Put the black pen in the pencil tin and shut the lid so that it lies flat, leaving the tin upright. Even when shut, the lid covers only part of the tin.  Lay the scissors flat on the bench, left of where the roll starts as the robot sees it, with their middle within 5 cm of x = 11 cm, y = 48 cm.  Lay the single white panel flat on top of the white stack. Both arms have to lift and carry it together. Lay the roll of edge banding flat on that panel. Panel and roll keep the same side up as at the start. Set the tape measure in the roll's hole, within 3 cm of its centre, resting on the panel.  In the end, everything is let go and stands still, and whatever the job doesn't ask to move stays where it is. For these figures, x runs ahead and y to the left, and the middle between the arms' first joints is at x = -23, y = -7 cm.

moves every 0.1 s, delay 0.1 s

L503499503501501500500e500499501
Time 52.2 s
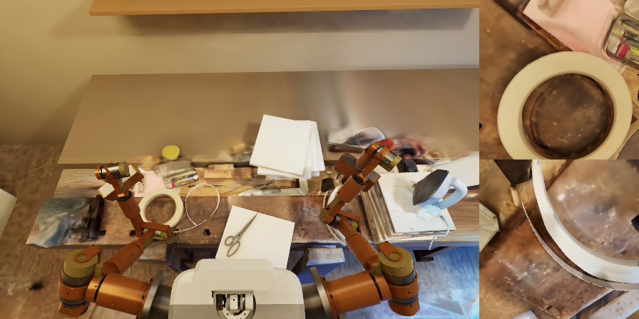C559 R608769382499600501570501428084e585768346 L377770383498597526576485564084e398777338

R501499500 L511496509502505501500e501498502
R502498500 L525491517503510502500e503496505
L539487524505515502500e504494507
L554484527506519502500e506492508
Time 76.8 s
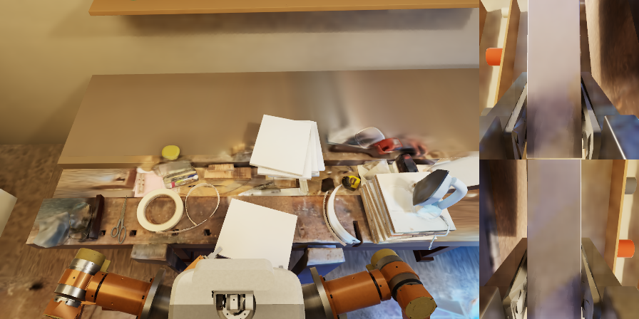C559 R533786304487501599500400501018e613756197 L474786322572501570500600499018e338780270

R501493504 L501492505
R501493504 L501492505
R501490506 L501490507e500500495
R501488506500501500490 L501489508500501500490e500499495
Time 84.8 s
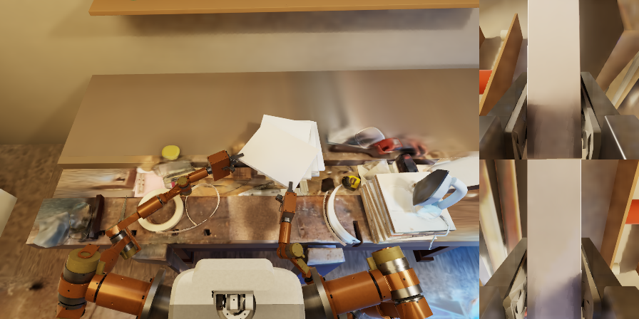C559 R549767385520501598501400501018e596795265 L498767422590501543499600499018e369775335

R502499511e505502522 L503499514501501500490
R501499512501501500490 L504498513
R500499508 L503498510501501500490
R501500508 L502500510
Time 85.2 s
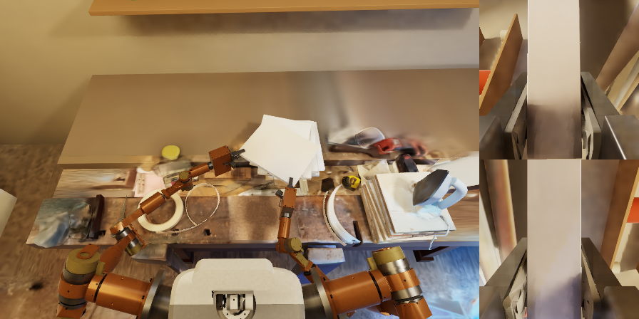C559 R549767389522501598501400501018e596796271 L500767427591501542499600500018e373774338

R502502510500501500490e504501518 L503501512500502500490
R501502511500502500490e504501521 L504501513
R500501512 L504501514e515499505
R501501511 L504501513501501500490
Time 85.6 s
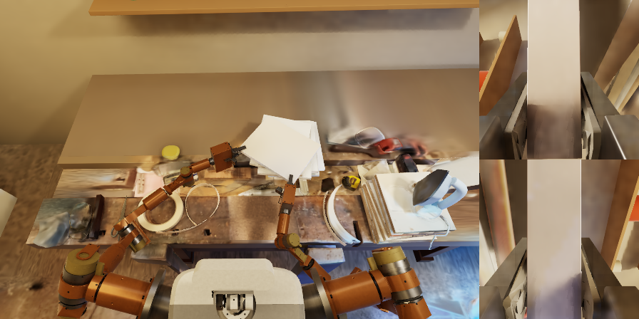C559 R550768394524501597501400501018e597796277 L501768432592501540499600499018e377773340

R502502511500501499490 L504501513
R501502511 L503501513501502500490
R501501509500501499490e503500516 L503501512
R501505508e505500516 L503503509
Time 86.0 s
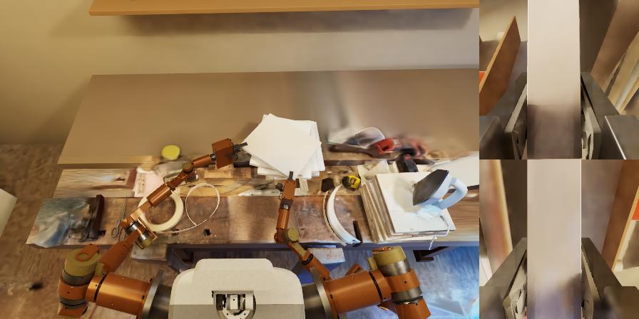C559 R551769398525501597501400501018e597796280 L502769437592501538499600499018e382772342

R500508508 L502507508
R501509506500501499490 L502509508
R500510503 L501510504
R499512501 L501511501
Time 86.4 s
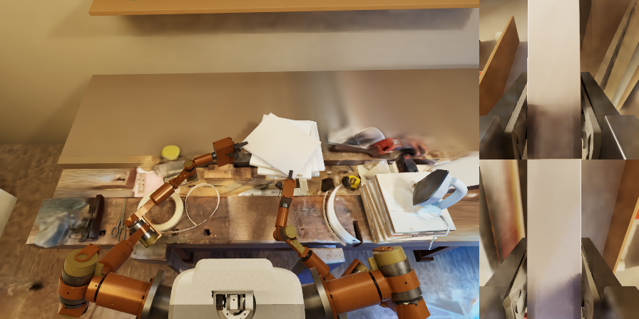C559 R551773401526501597501400501018e598796284 L503773440592501538499600499018e387772343

R500509500e507500506 L501508500
R500503500500500500515e506500506 L500502500500501500515
R499500500500500500515 L500501500500501500515
R499501500500500500506 L500500500500500500506
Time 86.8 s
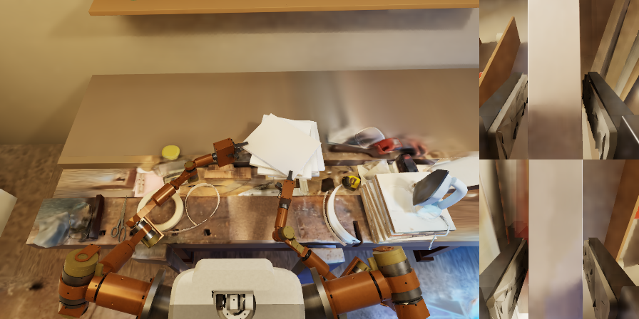C559 R551774401526500596500400500033e600796285 L504774440593500537499600501033e388772343

R500500500
hold
hold
R498501494 L494500498
R497500488 L489500496
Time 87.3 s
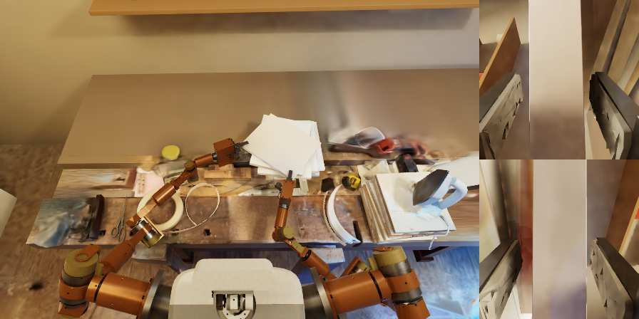C559 R550775400526500596500400500033e599796285 L504774439593500537500600501033e387772343

R497500486 L487501495
R498500493 L492501497
R498500493e504500501 L492501497
R497500490e505500500 L490500496
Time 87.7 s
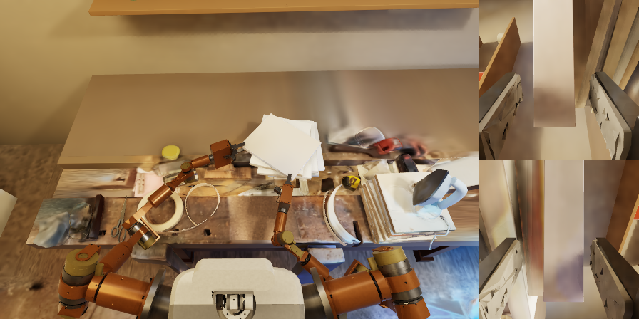C559 R549775396526501597500400501033e599796282 L499774438593500537500600501033e384773341

R497500489 L490500496
R498500490 L490501496
R498500492 L492501497
R498496492500500500517 L491497497500500500517
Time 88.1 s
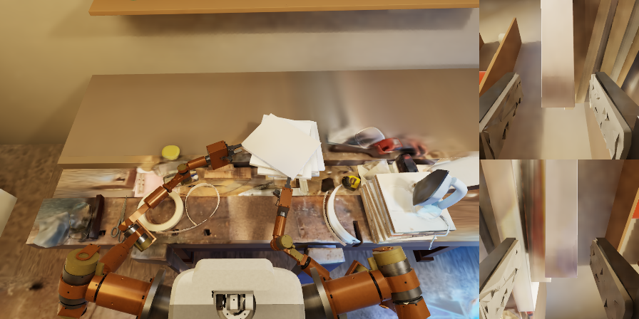C559 R548775392526500597500400500033e600796281 L495774437593500537500600501033e380774340

R497493490500500500517 L490492496500500500517
R498495493 L494495497
R499492497500500500520e503500506 L497493499500500500510
R500488498500500500520e502500509 L498488500500500500510
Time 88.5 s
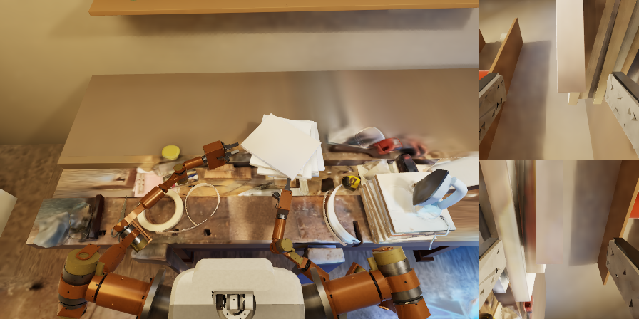C559 R547773389526500596500400500058e599796280 L492772435593500537500600501054e376774339

R499486498 L498487499
R499490499 L498490499
R500496500 L499496500
hold
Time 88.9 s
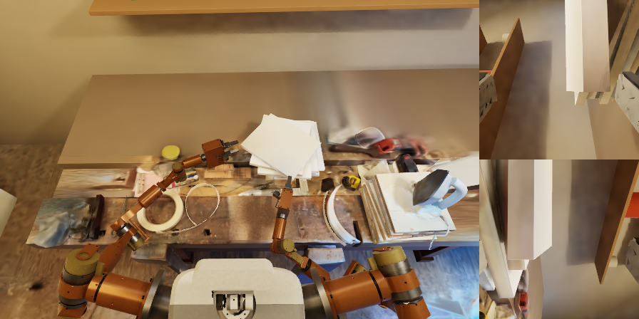C559 R547768388526500597500400500070e599796282 L492767435593500537500600501060e373773340

hold
hold
R500495501500501506500e497500505
R501485503500504521500e488499520
R500475504501506537500e478496536
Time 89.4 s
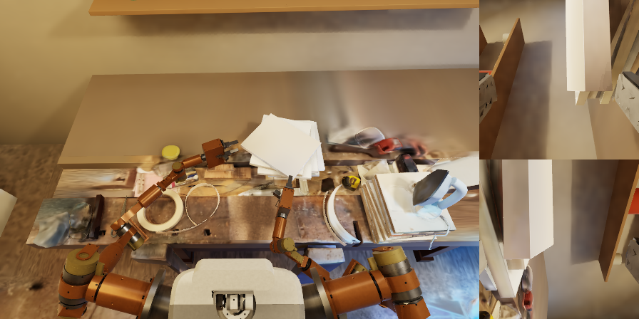C559 R548766388529504596514401500070e596796287 L492767435593500537500600501060e373772340

R494471501500506545500e472493544
R487472496499505545500e470490545
R483477493498503537500e473489539
R487485495498501522500e483492525
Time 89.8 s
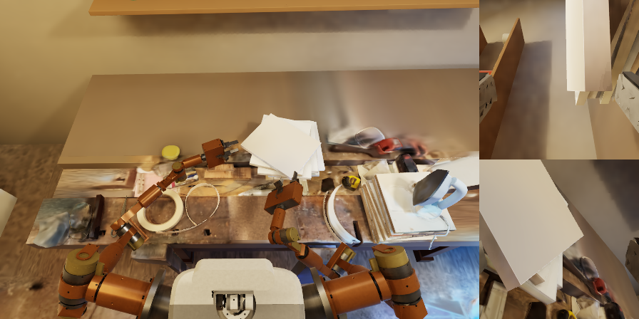C559 R544754387527525593571430498070e586793301 L492767435593500537500600501060e373772340

R495494498500500508500e494497509
hold
hold
hold
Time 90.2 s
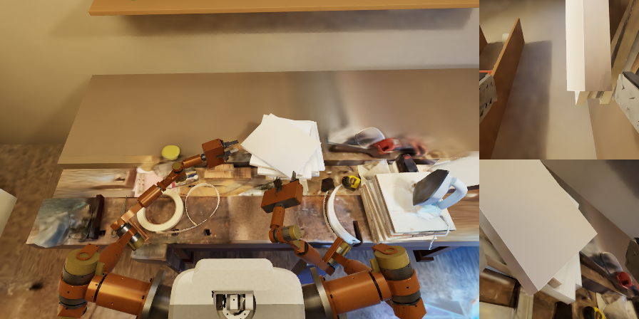C559 R542753387525527593576435498070e583791306 L492767435593500537500600501060e373772340

hold
R503500503500502501500e499499501
R512502511500506504500e498498504
R524504521499511508500e499497508
R537506529499516511500e499495513
R548508535500520513500e500494516
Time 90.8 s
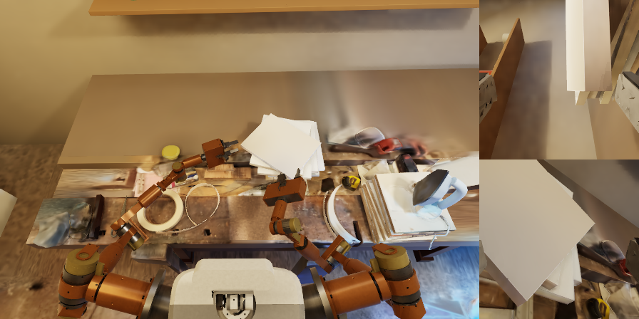C559 R552755395536532588582445486070e582790310 L492767435593500537500600501060e373772340

R559510538501525516500e500492520
R567512537502529519500e499490523
R574515534502531520500e499488525
R578519529503534522500e500487527
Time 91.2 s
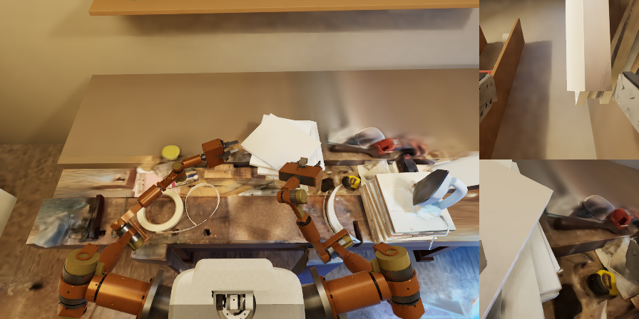C559 R580761411559544568581469450070e582786319 L492767435593500537500600501060e373772340

R579523523504536523500e500485528
R577527516504536523500e501484528
R571531507504537523500e502483528
R563534501504537523500e503481528
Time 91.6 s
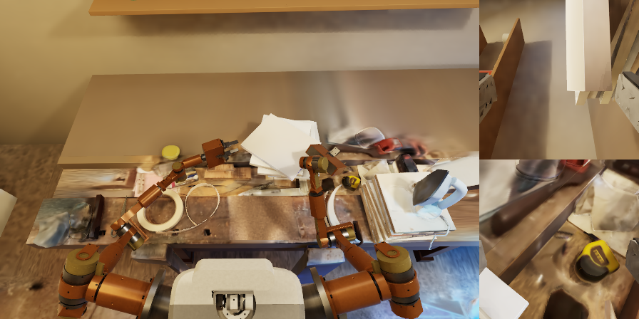C559 R614773418569565534546498411070e582779331 L492767435593500537500600501060e373772340

R552535497503536522500e503481527
R542536493502535520500e503480526
R531535491502532519500e504482523
R521533490501529518500e504483520
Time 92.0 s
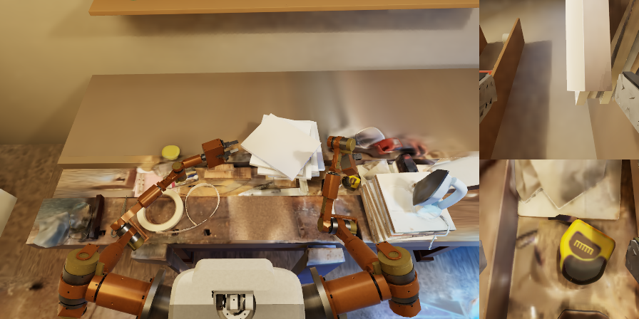C559 R633789415554584502492508401070e583771341 L492767435593500537500600501060e373772340

R513529491500526515500e504484518
R505524492499522513500e504486515
R501518494499517510500e504489512
R500513496499512507500e503492508
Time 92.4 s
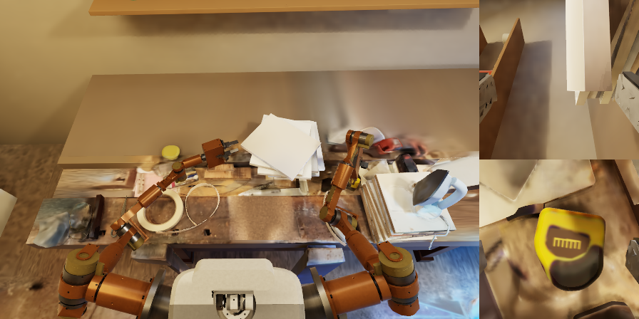C559 R636800411536592487460503408070e585766347 L492767435593500537500600501060e373772340

R500507498499506504500e501495505
R500502499e500498502
hold
hold
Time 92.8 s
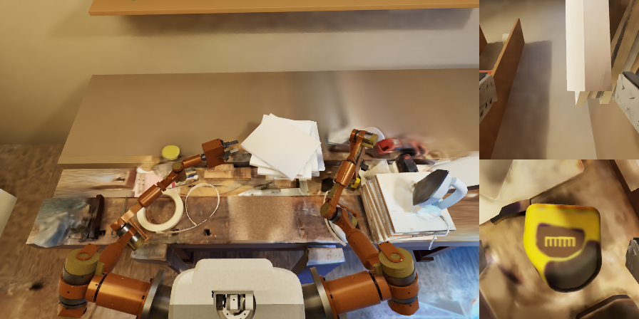C559 R636802411530594484453500412070e585764350 L492767435593500537500600501060e371772340

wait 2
L496499501498499499500e496500499
L483495505495497498500e485497499
L467491509492495496500e471494498
L453489511488492494500e457490496
L443490509484491493500e446485493
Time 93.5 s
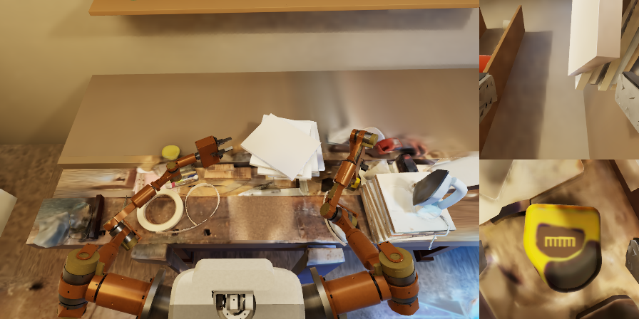C559 R636802411530594484453500412070e585764350 L479763438590499544507599488060e360769339

L434493504480490493500e438478489
L430498498475489492500e432472484
L427504491472488492500e430464480
L427513483469487493500e431457476
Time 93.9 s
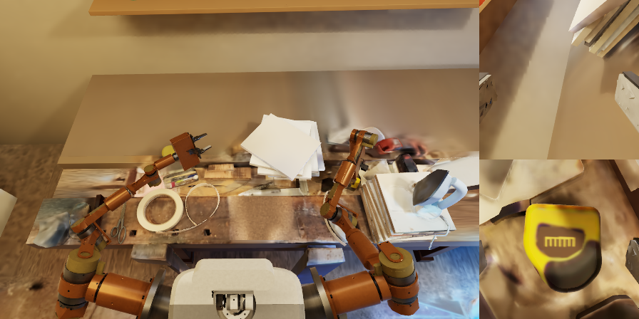C559 R636802411530594484453500412070e585764350 L450762438582507557524586455060e334757333

L427523474465486493500e433450472
L427531466463484494500e439445470
L428537456462482496500e446441468
L430541448463481499500e455439468
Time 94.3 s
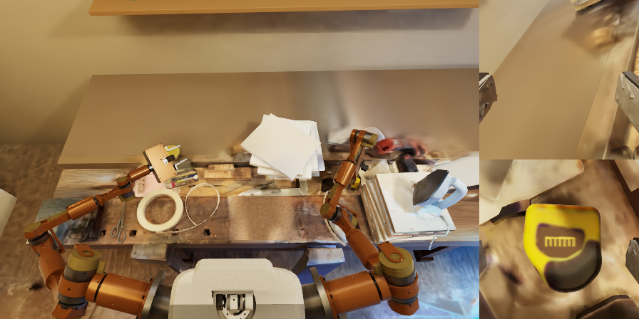C559 R636802411530594484453500412070e585764350 L423772426571531564543553427060e310738323

L433541442465480500500e464440470
L438536440468479501500e472443473
L445531441472481503500e480449477
L454524447477484503500e486457481
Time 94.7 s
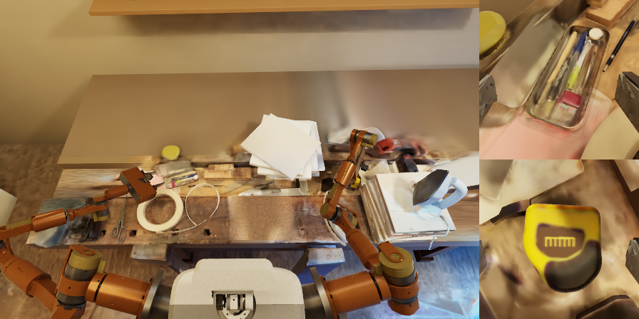C559 R636802411530594484453500412070e585764350 L396789401551563558567513427060e295714311

L466515459483488502500e491468485
L480507476491493502500e496482491
L493503491497498501500e499493497
hold
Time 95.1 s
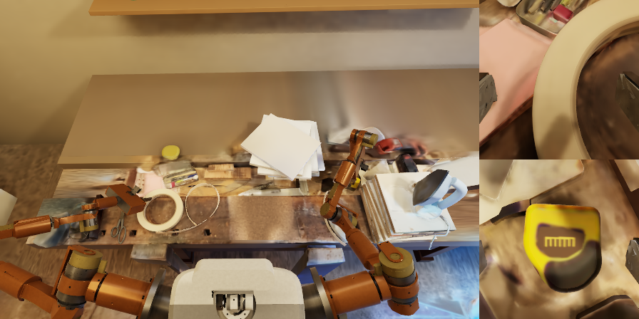C559 R636802411530594484453500412070e585764350 L383795386541577550577500437060e291702305

hold
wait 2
L500506501
L500512500
L499514499
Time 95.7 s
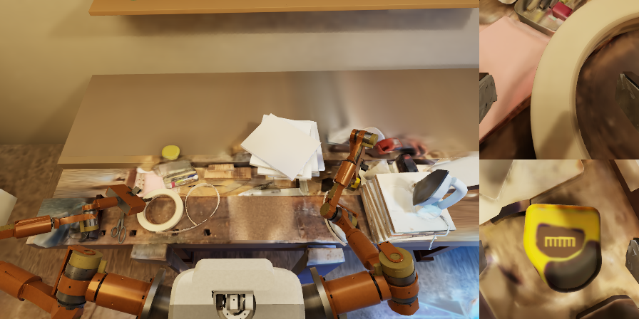C559 R636802411530594484453500412070e585764350 L383796386541576550577500436060e292703305

L500513500
L500512500
L500511500
L500511500
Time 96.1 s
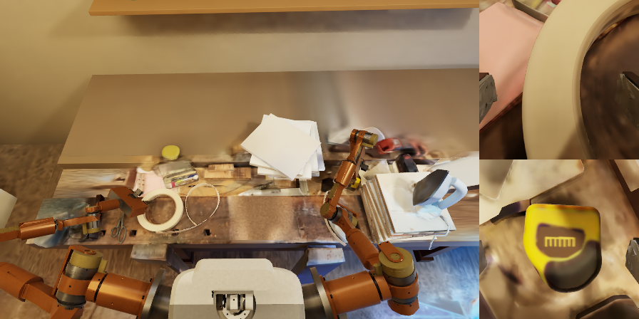C559 R636802411530594484453500412070e585764350 L383802386541577550577500436060e292707305

L500510500
L500508500
L500506500
L500505499
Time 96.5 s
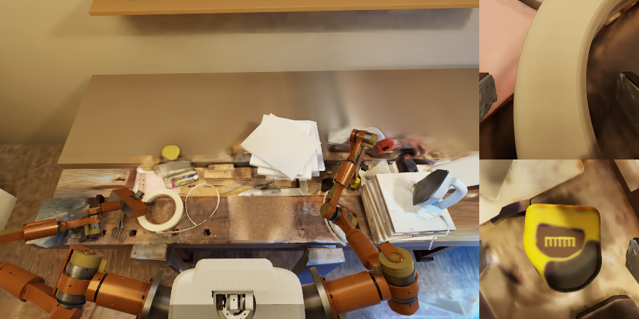C559 R636802411530594484453500412070e585764350 L383806386541577550577500436060e293710305

L500505499
L500503500500500500460
L500501500500500500460
L501500500500500500461
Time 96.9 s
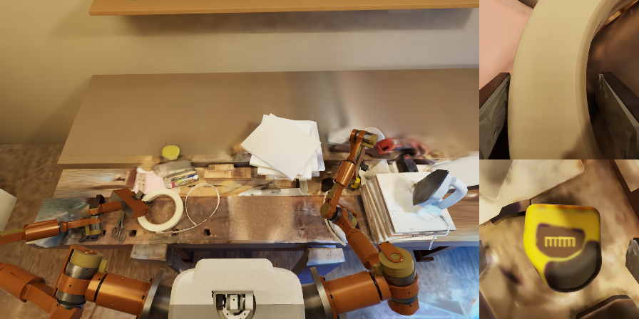C559 R636802411530594484453500412070e585764350 L383807386542576550577500436034e293711305

L500500500500500500471
L500500500500500500472
L500501500500500500472
L500495500
L500488500
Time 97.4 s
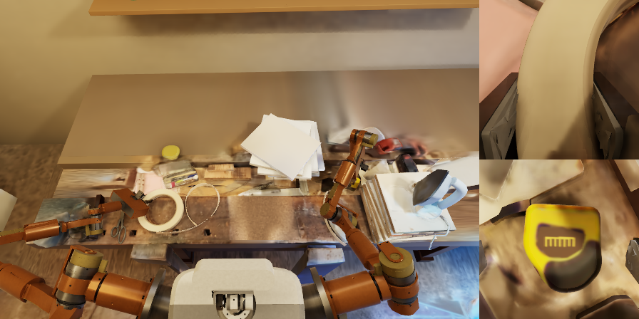C559 R636802411530594484453500412070e585764350 L383807386541576550577500436029e293711305

L500486500
L500485500
L501490501
L501496501
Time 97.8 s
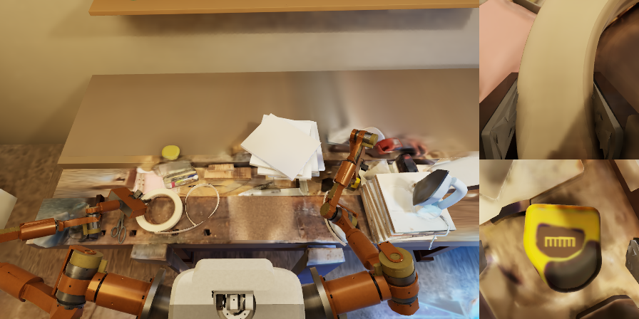C559 R636802411530594484453500412070e585764350 L382802386541577549577501436029e292707305

hold
hold
hold
hold
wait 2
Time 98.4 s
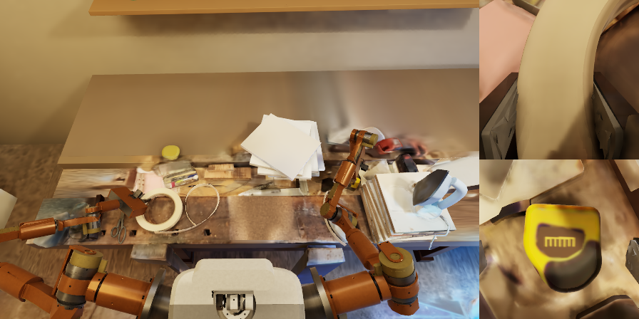C559 R636802411530594484453500412070e585764350 L383802386541577549577500436029e292707305

hold
L505497505e502503504
L519491517501499499490e506514513
L538483531502498497490e513527526
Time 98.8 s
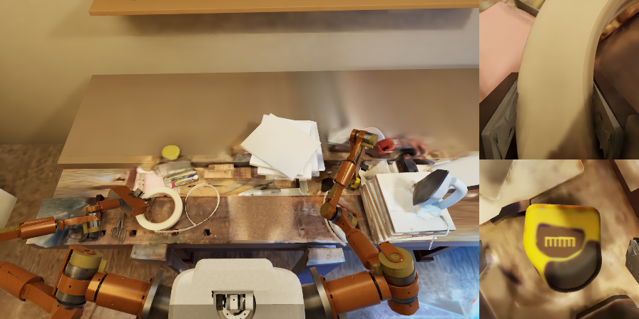C559 R636802411530594484453500412070e585764350 L384801388540577550577501437029e293709308

L558473537502500495490e522535540
L573464537502503496490e532535552
L586456530501506496490e542531562
L593449518500510498490e551522567
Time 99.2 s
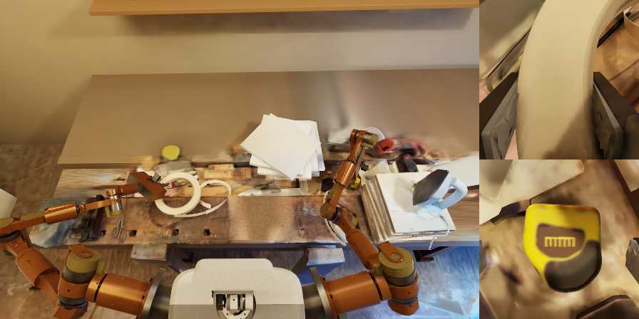C559 R636802411530594484453500412070e585764350 L414787404546574550575498434029e307722329

L591446504499513500490e556511567
L583447492500515502490e557501561
L569453485500514504490e553493551
L550464484501512504490e542490538
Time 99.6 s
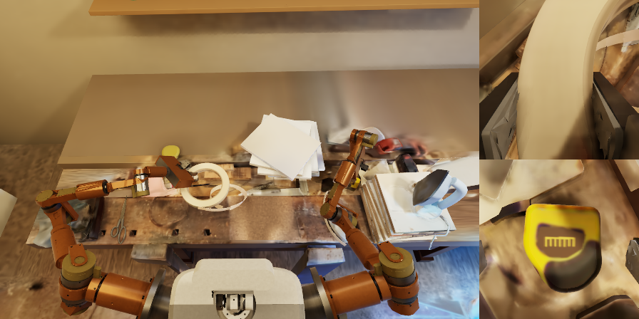C559 R636802411530594484453500412070e585764350 L449766401552576539561499421029e327726352

L529478488501508502490e525492521
L510491496500503501490e509497508
L502498500
hold
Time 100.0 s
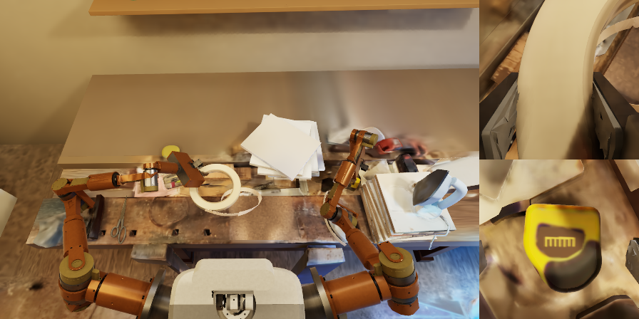C559 R636802411530594484453500412070e585764350 L456761398553577535555500416029e337724360

hold
hold
L502500502e501501500
L506500508e506501503
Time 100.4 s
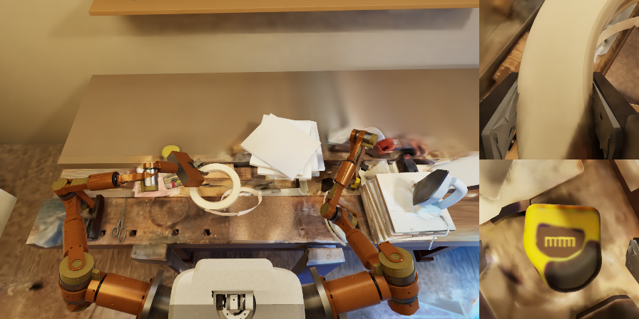C559 R636802411530594484453500412070e585764350 L456761398553577535555501417029e338724361

L512501516e513502507
L519500524500499499490e519503510
L526500529e526502513
L531500533499500498490e532502515
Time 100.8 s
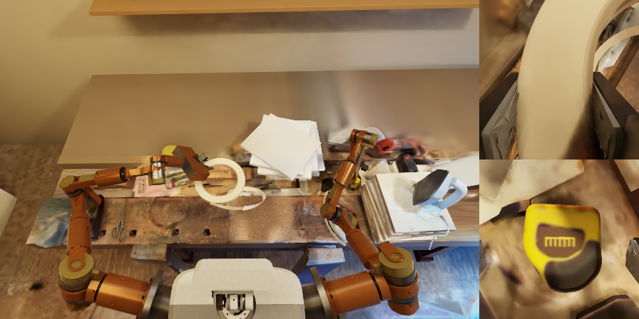C559 R636802411530594484453500412070e585764350 L462761407553577536556500417029e344725364

L535500537e537502516
L539500539499499498490e543500517
L543500539e547498516
L545500538500499499490e552497515
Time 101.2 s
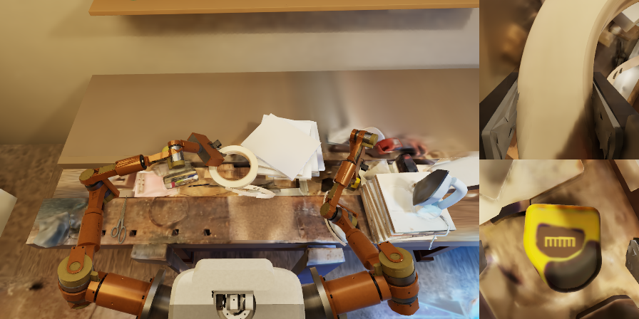C559 R636802411530594484453500412070e585764350 L480761426554576536557498418029e364725371

L547500536e554495513
L547500534499499500490e556493510
L547500530e557492507
L547500526e556491503
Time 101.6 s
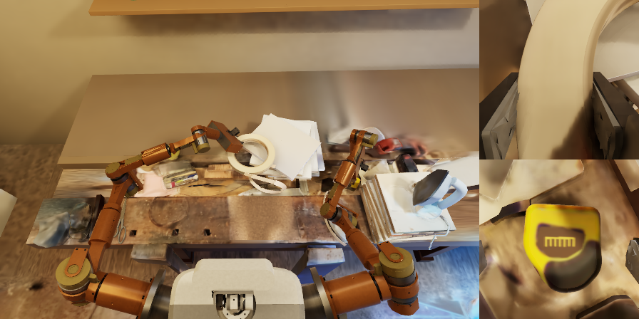C559 R636802411530594484453500412070e585764350 L499762442554576536559497419029e387722375

L544500523e555490500
L541500519500499500490e553489497
L538499515501498501490e550489495
L534500511e546489493
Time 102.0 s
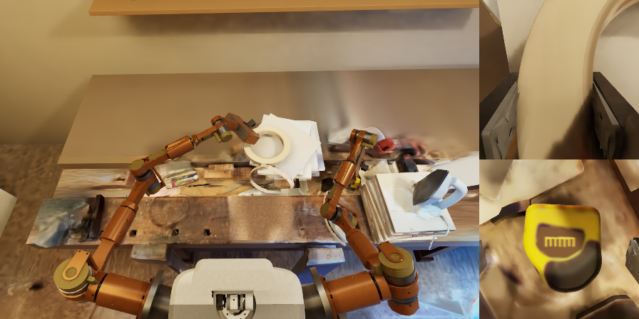C559 R636802411530594484453500412070e585764350 L514762450553576537559498420029e407718375

L530500508501500501490e541490491
L525500506e537491490
L520500503501499501490e531492491
L516500502e524494492
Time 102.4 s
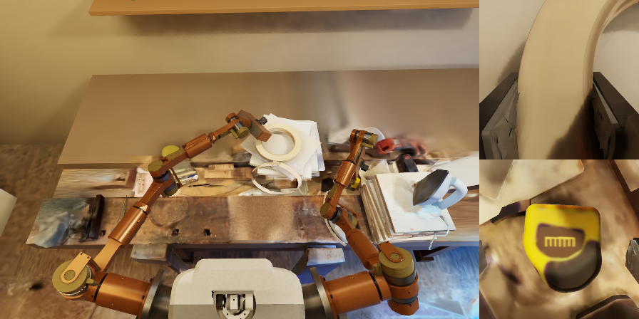C559 R636802411530594484453500412070e585764350 L527763453551577539560500420029e425714371

L511500501e519495493
L506499500e510497496
L503499500e505498498
hold
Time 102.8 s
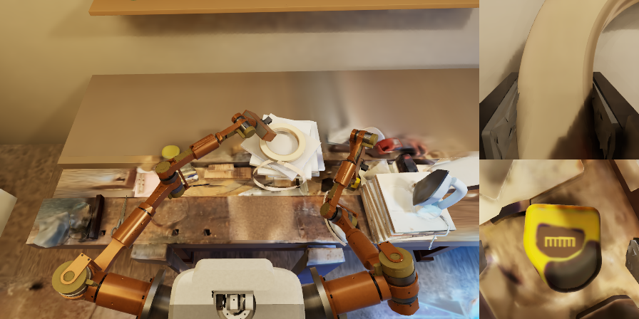C559 R636802411530594484453500412070e585764350 L530763454551577539560501420029e430713369

hold
hold
hold
L499501502500495501490
L498501504500490501490
